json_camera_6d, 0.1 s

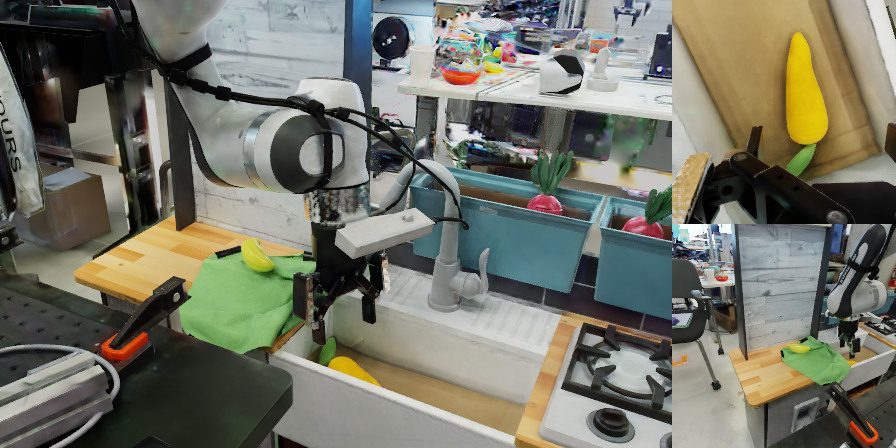R 13 152 863, 6 96 27, -76 22 -61, 85. Camera 525, 0 -89 -45
{"arm": {"position": [0.013, 0.152, 0.863], "rotation": [0.642, 0.172, -0.747, -0.764, 0.221, -0.606], "gripper": 0.085}}

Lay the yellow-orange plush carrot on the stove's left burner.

{"arm": {"position": [0.020, 0.153, 0.870], "rotation": [0.653, 0.180, -0.736, -0.754, 0.242, -0.610], "gripper": 0.085}}
